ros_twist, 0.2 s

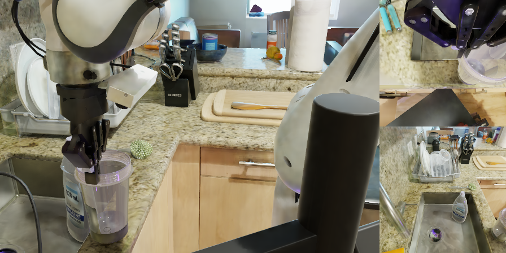R 201 294 331, -1 0 -100, 81 -59 -1, 6. Camera -348 383 644, 83 -41 -39, -44 -90 0

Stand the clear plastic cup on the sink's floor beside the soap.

twist: {linear: {x: 0.085, y: 0.082, z: 0.016}, angular: {x: 0.00, y: 0.00, z: 0.00}}
gripper: {position: 0.000}
